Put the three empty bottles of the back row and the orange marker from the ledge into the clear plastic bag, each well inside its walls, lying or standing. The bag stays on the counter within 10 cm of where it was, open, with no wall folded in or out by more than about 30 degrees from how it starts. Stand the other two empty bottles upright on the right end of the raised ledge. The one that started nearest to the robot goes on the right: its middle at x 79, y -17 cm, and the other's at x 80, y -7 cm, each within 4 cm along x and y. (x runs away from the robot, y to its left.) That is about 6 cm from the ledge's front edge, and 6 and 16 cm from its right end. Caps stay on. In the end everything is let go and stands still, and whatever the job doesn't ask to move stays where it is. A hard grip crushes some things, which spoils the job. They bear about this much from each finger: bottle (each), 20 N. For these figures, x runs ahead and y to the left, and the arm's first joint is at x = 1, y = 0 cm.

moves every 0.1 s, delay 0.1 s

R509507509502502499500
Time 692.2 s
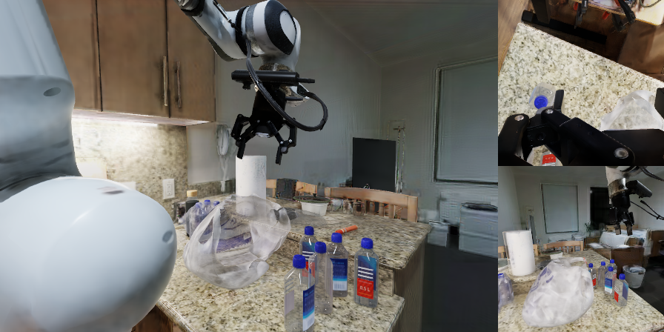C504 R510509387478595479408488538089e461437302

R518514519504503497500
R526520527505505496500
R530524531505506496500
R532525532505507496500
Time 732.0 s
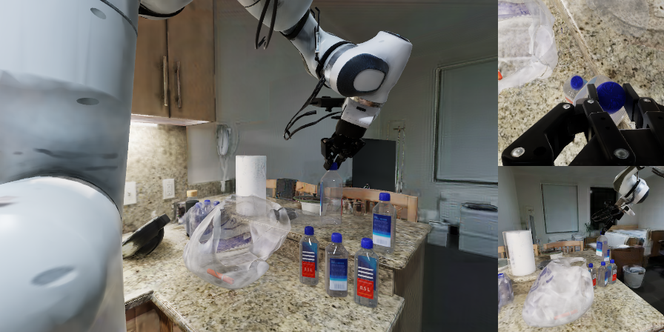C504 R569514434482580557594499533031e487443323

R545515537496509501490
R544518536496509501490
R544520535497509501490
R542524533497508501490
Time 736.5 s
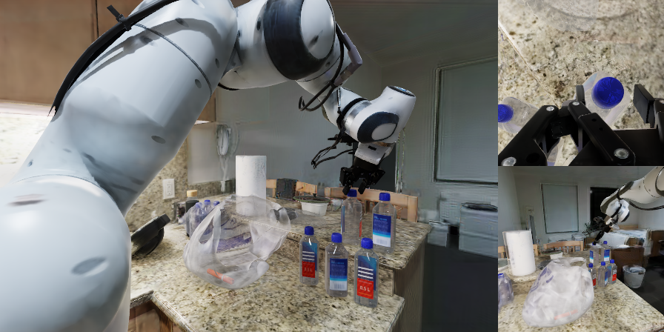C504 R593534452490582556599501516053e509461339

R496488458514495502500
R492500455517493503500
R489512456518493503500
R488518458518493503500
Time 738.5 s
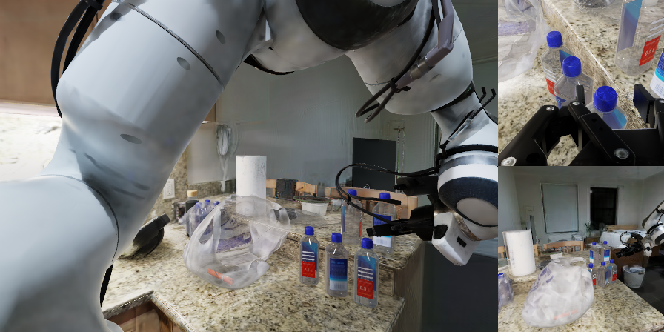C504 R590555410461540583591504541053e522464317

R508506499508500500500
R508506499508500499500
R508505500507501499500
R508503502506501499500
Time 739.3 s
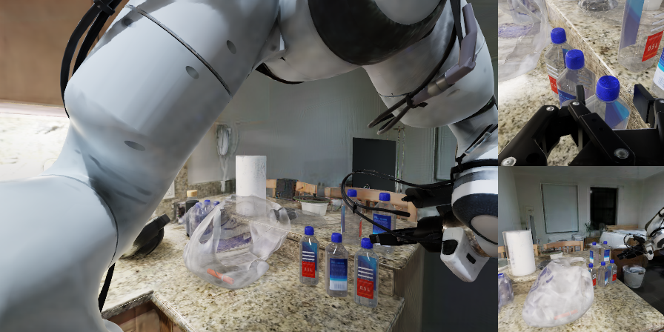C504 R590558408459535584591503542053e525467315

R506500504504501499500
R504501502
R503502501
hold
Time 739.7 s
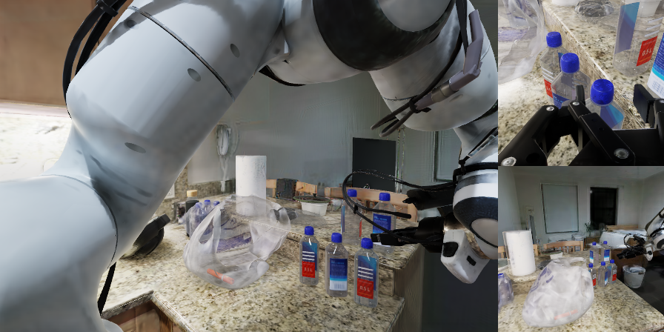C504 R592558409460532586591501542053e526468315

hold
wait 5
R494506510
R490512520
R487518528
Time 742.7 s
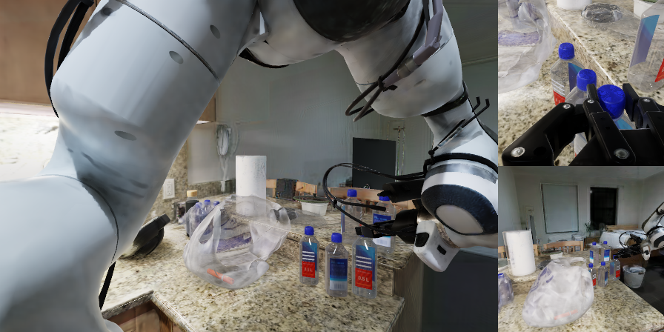C504 R580553412460533586591500542031e517460316

R448472487
R446473493
R446474499500498500490
R446476503500497500490
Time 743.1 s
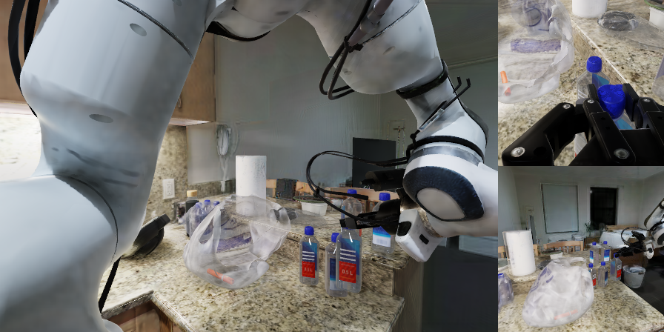C504 R568547410459533585590501544031e509452315

R446477508
R448479511
R449481513500498500490
R451483514
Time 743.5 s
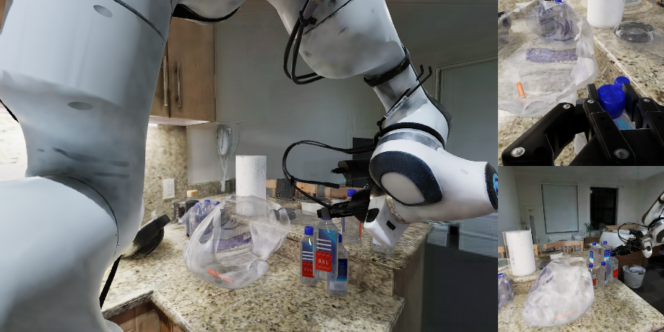C504 R552541413456532584589501546031e497445315

R453485515499498499490
R454486516499498499490
R454487517499497499490
R455488518
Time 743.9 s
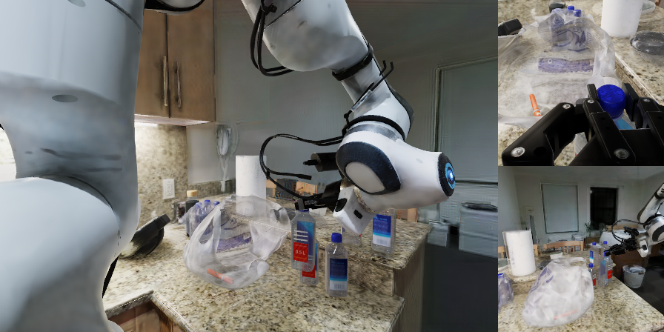C504 R538537419454532583587500549031e488442316

R456489520499497500490
R456490521499496500490
R458491523499496500490
R459493525499495500490
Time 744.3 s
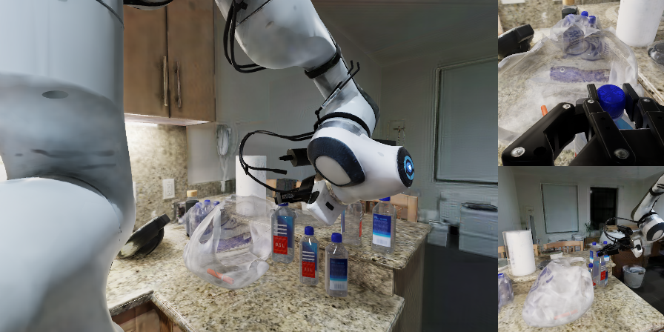C504 R525535425450532581585500553031e481440317

R461495528499494500490
R463498531498493501490
R466502533498493501490
R468504536499492502490
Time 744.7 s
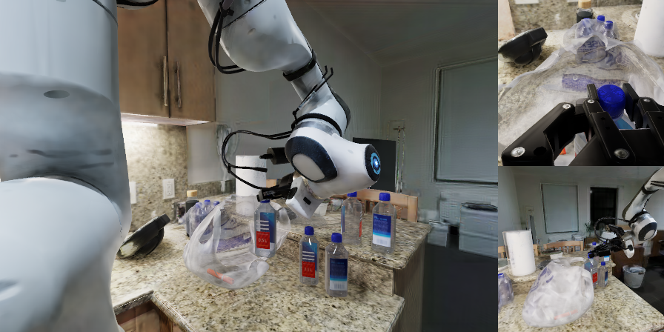C504 R514535432446533577582499558031e479440319

R472508539499492502490
R474513541499491503490
R477519541499491503490
R478523540500491503490
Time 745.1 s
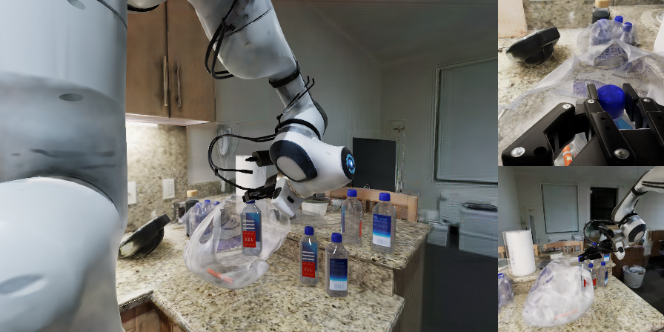C504 R502538442439534572576499565031e481442323

R480528538500491503490
R481532536500490502490
R481535535500490501490
R481536534500490501490
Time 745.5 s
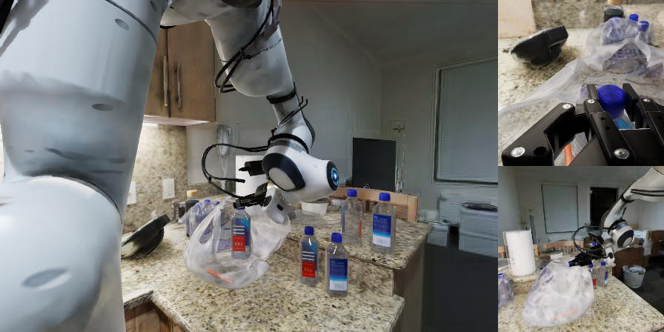C504 R495547451434534567572501570031e489446330

R478533535501490501490
R476531535501491501490
R474525534501491500490
R474520532501492500490
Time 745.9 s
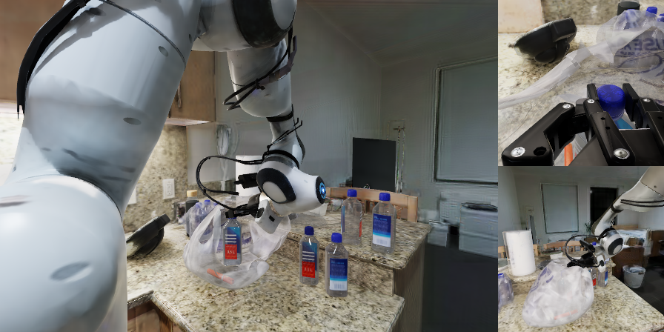C504 R486556458429533563567501574031e496452337

R481512525501494500490
R484508522501495500490
R487505519501496500490
R488504517501496500490
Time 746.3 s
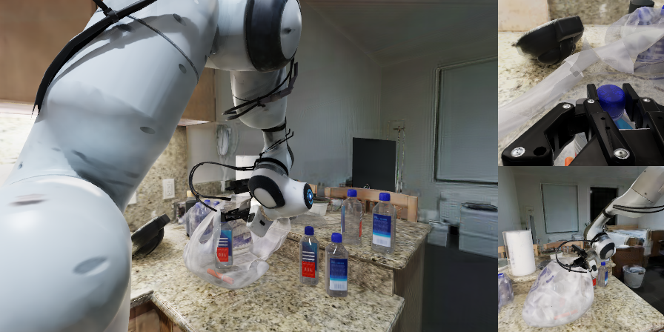C504 R479560464427533560564501577031e498456343

R488503516501496499490
R491502513501497500490
R495504511
R498506510
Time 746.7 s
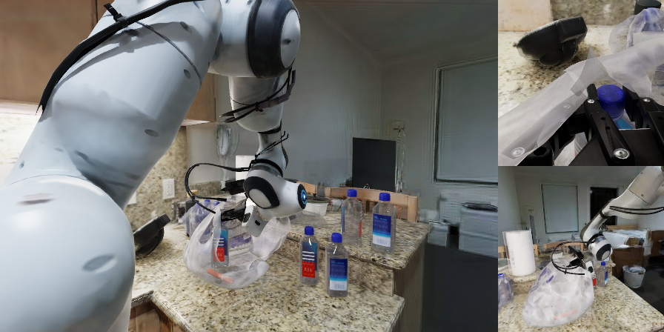C504 R476560466426533559563501578031e498457344

R499508510
R499509510
R498510510
R499507510
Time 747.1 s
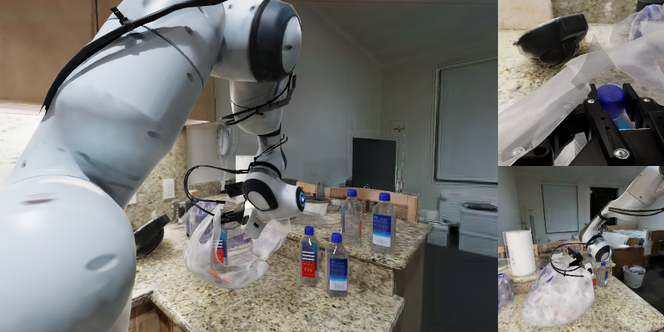C504 R475563466426533559562501578031e499458345

R500504509
R501501509
R501499509
R501499508
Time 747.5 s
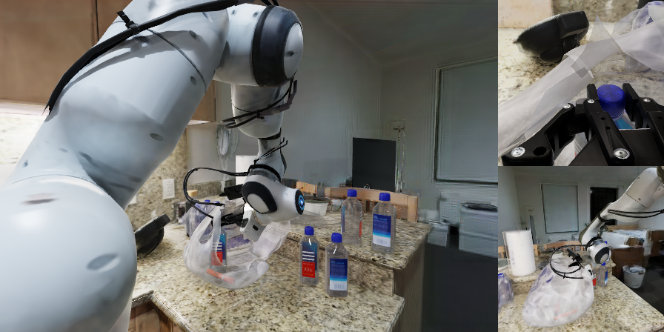C504 R475564466426533558562501578031e499460346

R501499508
R501500507
R501501505
R500501502
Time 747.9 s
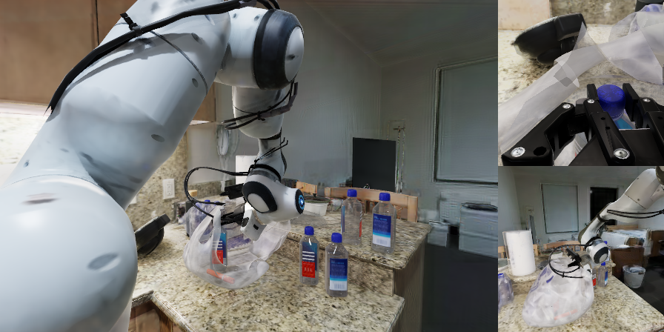C504 R475564469426532559562500578031e500460347

hold
hold
R499499498
R500499498
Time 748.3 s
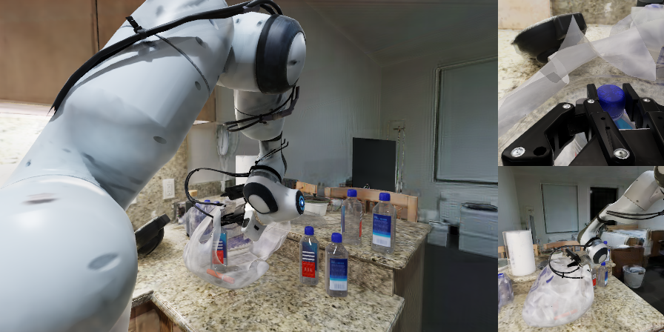C504 R475564469425532558561500579031e501461348

R500499498
R500499498
R500499498
R500499498
R500499498
R501498498499500500520
R501498498499500500520
R502498497499500500520
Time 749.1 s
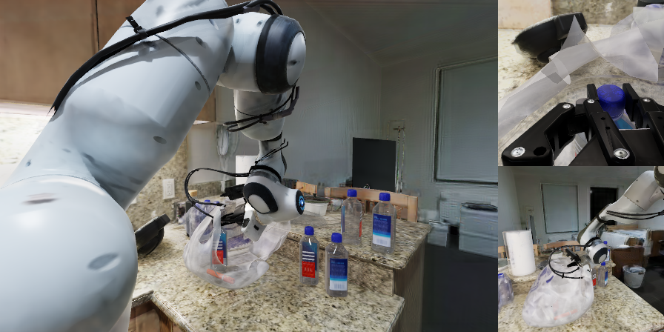C504 R475565469425532558561500579034e501461348

R503497497499500500513
R512493489499500500505
R521489481
R529485473500503500500
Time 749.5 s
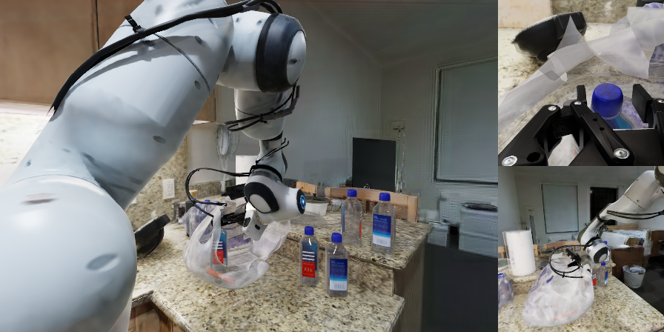C504 R476564468425533558561500579050e501461347

R533484466500506500500
R532485461499511500500
R530485459499515500500
R528485460500517500500
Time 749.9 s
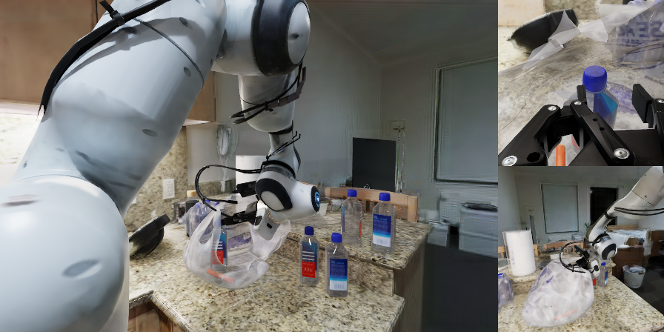C504 R489561460430534563568502573050e499455340

R528485460501518499500
R530486461502517498500
R532487462502516498500
R534488464503514498500
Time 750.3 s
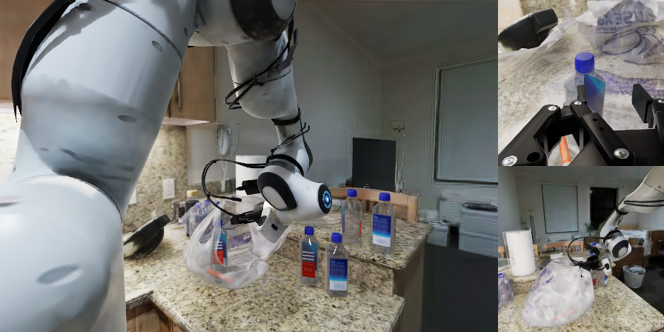C504 R498558450442535573579503561050e494449332

R535488466503512499500
R537489470504510499500
R539490472504508499500
R540491476504506499500
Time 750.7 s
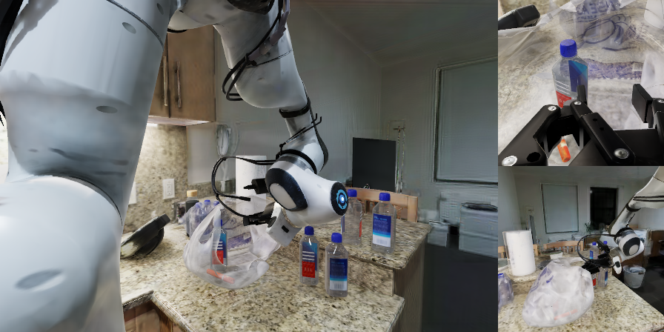C504 R510556441450536579585503553050e491446327

R540492477504504499500
R540494478503502499500
R541494480503501499500
R543494483503501499500
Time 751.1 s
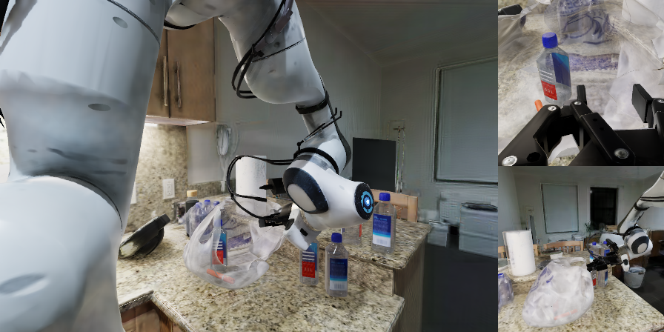C504 R521555435453535581587502549050e492445325

R544495486503501500500
R545498488
R546500490502501502500
R548502492502502502500
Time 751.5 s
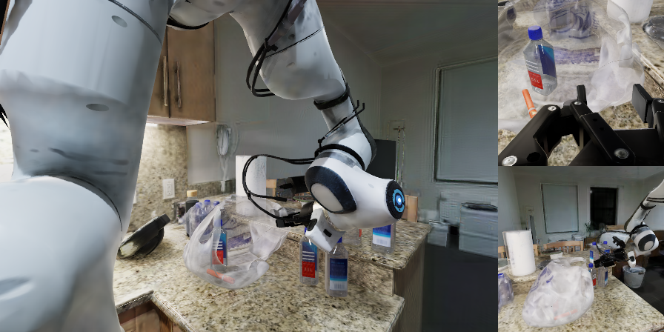C504 R533554429456536582588500547050e495446323

R549502493502502502500
R549503493502502502500
R549503493502501502500
R549505493502501502500
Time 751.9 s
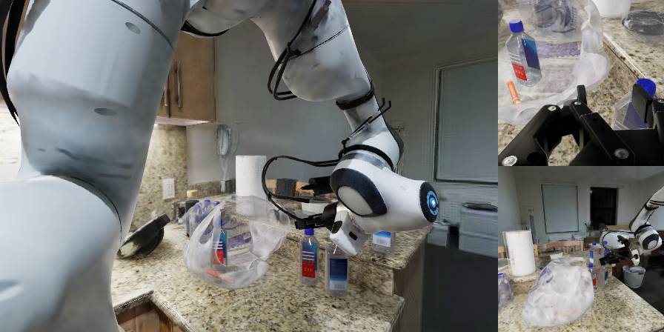C504 R548554425459536584590500544050e501449322

R549506493502501502500
R546506494502501502500
R541506495502501502500
R535506497502500502500
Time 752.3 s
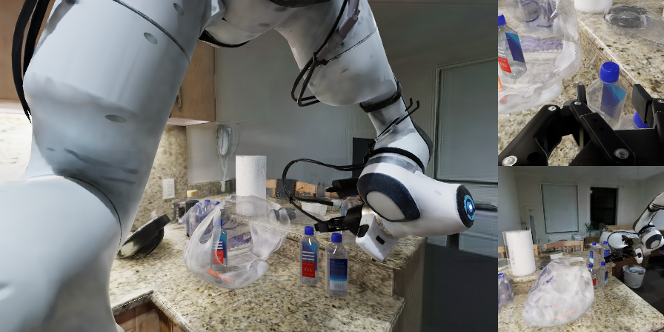C504 R560555422461536585591500542050e507452322

R524504500502499502500
R520504500502499502500
R518503500502499502500
R517503499
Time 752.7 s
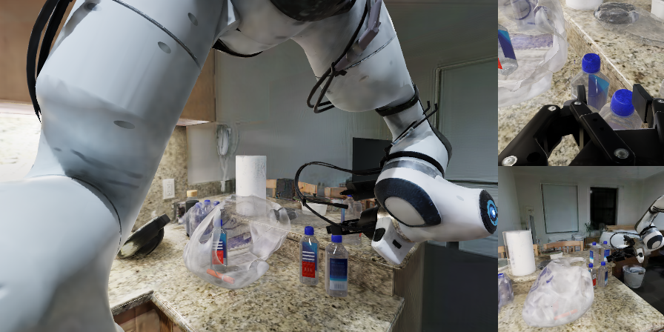C504 R567556421461535585591500541050e511456322

R516503499
R515503499
R514502499
R514502499
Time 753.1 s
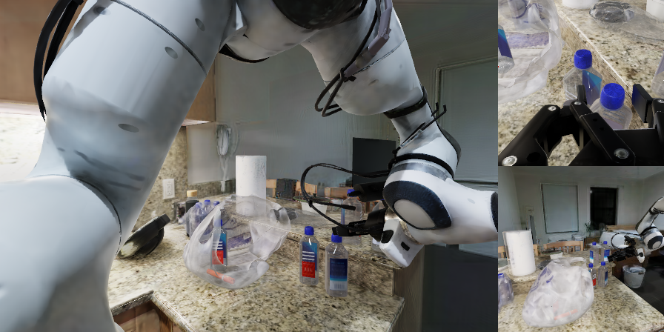C504 R571557420462535585591500541050e513457322

R513502499502500501500
R510502500
R507501501
R505501501
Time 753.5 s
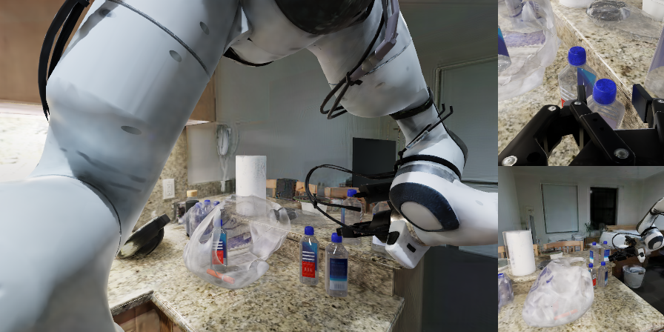C504 R573557420462535586591500540050e515459322

R504500502
R504500502
R504500502
R503501501
R503501501
hold
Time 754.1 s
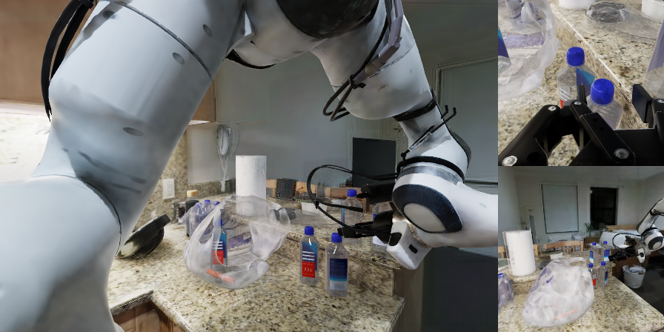C504 R574558420461534586591501541050e516460322

hold
hold
hold
hold
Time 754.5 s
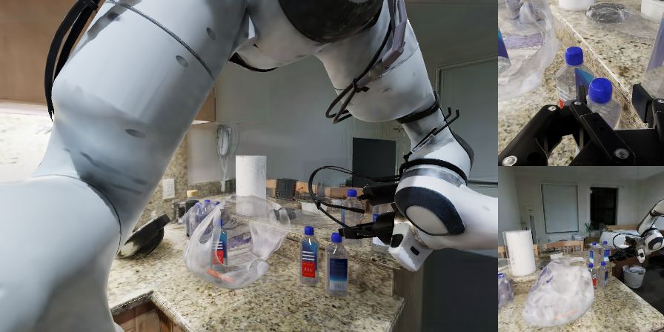C504 R574558421461533586591501541050e516460323

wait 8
R495506509
R491512519
R488517527
R487523532
R491522528
R495519522
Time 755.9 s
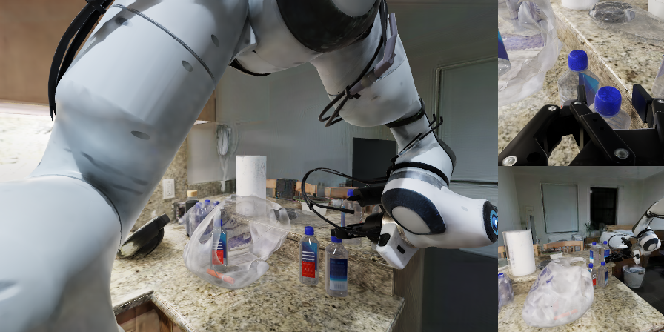C504 R569561428460534585591502542050e516461326

R501513513
R505508507
R507505505502501498500
R507504504502501498500
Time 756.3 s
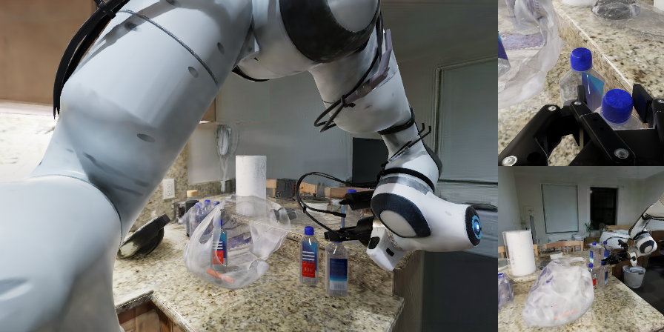C504 R568564430459534585591503542050e517463327

R507504504502501498500
R506504504
R505504504502501499460
R504503504501501499460
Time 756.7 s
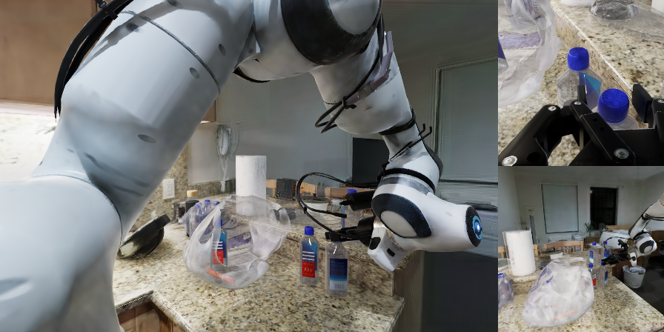C504 R569564431460534585591501542048e517463328

R502502502501501500460
R501500501501501500462
R497485495500500500469
R492472490500500500470
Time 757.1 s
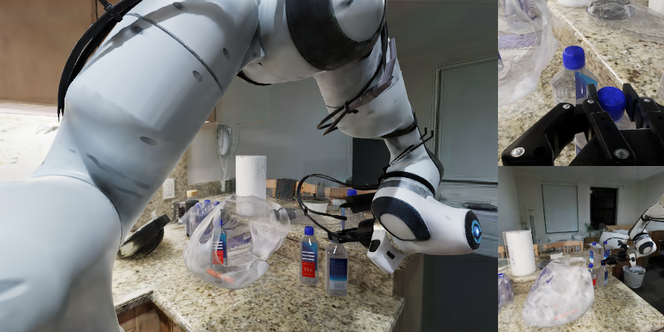C504 R570565432461533586591501541031e518463327

R481465484500499500470
R469460478
R457461476
R449463476
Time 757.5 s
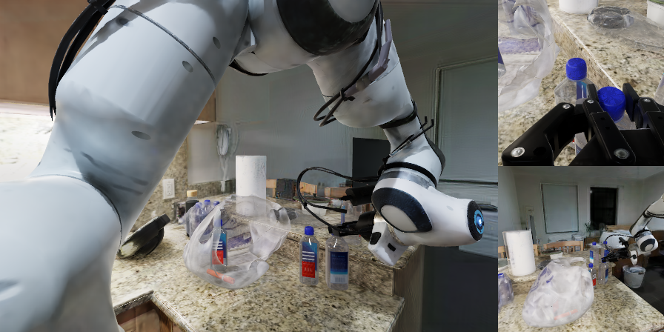C504 R568558430461532586591499542031e515460326

R444466479
R441468482
R440470485
R441471487
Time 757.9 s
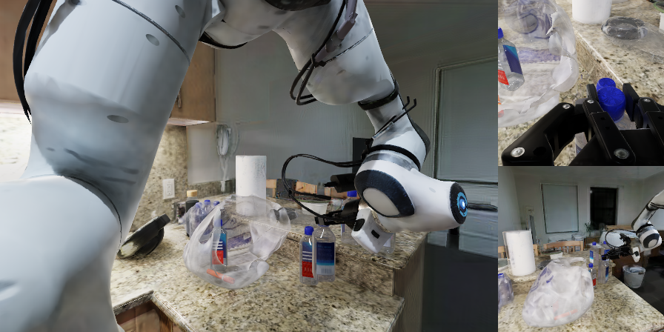C504 R555549427460532586591500542031e503450322

R441473490
R441474493
R441476496498499500490
R442478498
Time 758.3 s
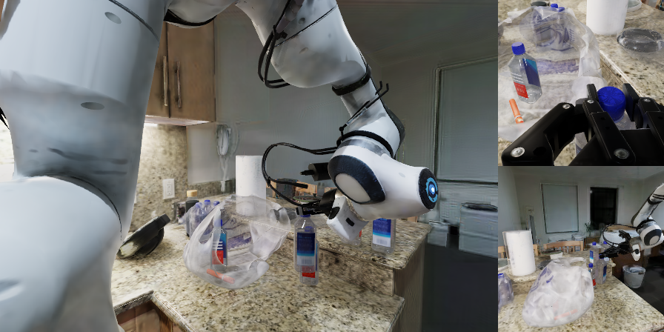C504 R541542427459531586590500543031e492444320

R444480501
R446482503
R447484507497501500490
R449486510497501500490
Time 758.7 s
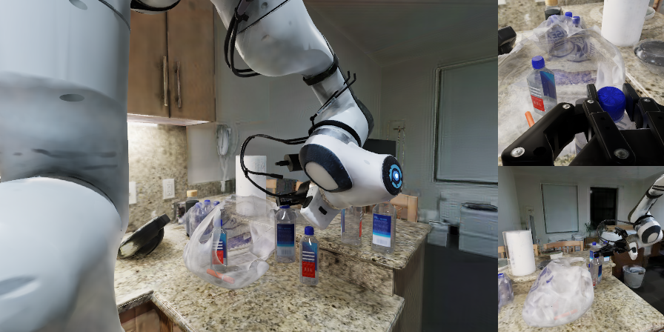C504 R528538430458531585590499545031e482441319

R452489516497501501490
R456492520497501501490
R461498525497501502490
R466503528497502502490
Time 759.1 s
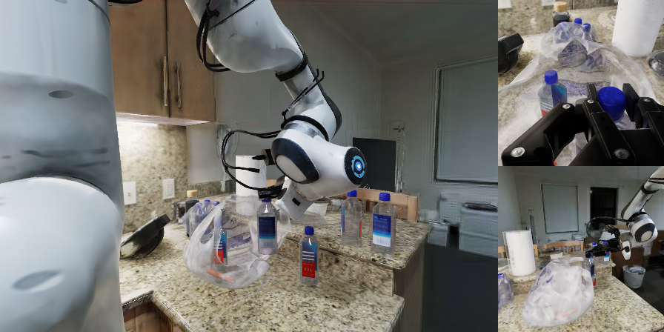C504 R516535437458531585589498545031e475439319

R471510531497503502490
R476516534497503502490
R481522536498503502490
R486526538499504502490
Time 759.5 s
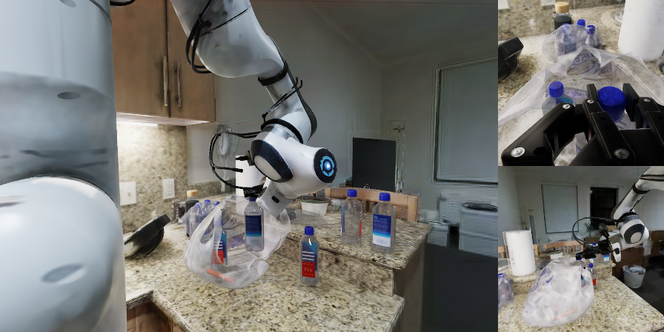C504 R506537448460533585590499543031e475440322

R490531539499504501490
R493534539499505501490
R493535540499504500490
R493535541500504500490
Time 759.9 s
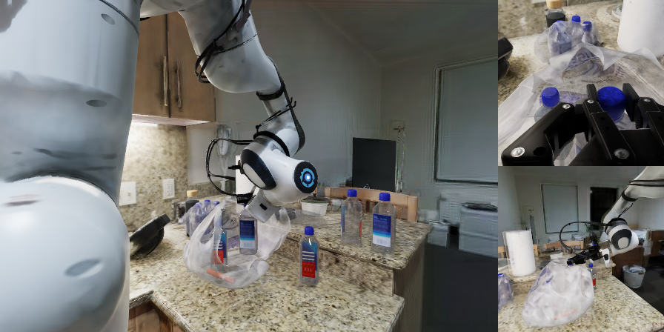C504 R502546458463533587592501539031e481443329

R491533541
R490533541500501500490
R486530540499497500490
R485526537499495499490
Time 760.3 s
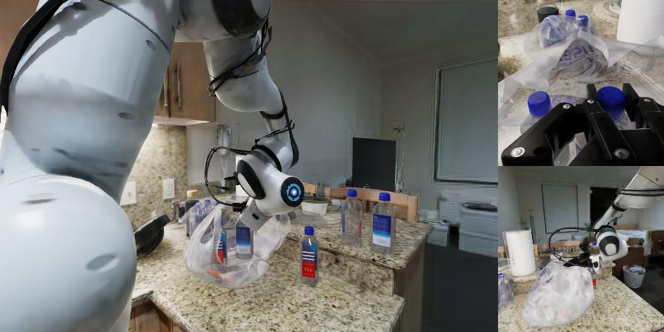C504 R498554469464532587593501538031e489449338

R488519529499496499490
R486514523499493498490
R485510517499491498490
R484508514499489498490
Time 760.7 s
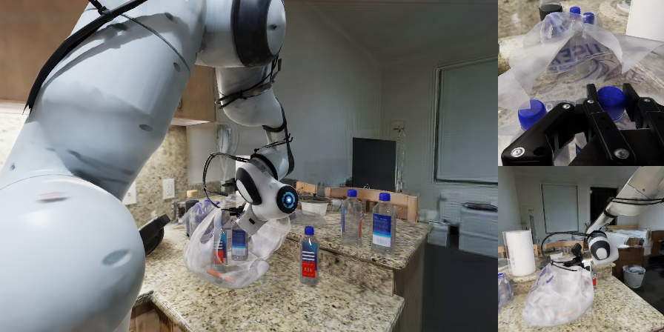C504 R494559477460531586591501542031e493455344

R484506512498490499490
R487505508498492500490
R489506505498494500490
R491508503498495501490
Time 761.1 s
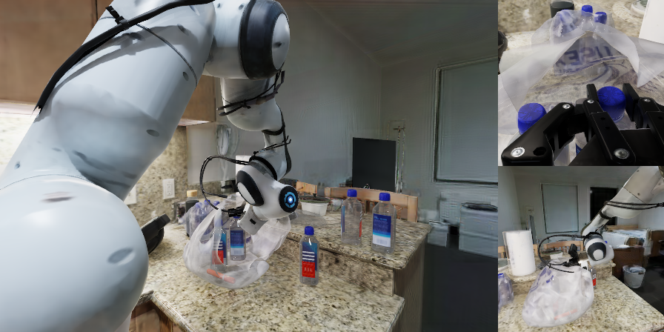C504 R492560480455532584588499548031e495457347

R491510501498495501490
R491511501498495501490
R491511501498495501490
R492508500498495501490
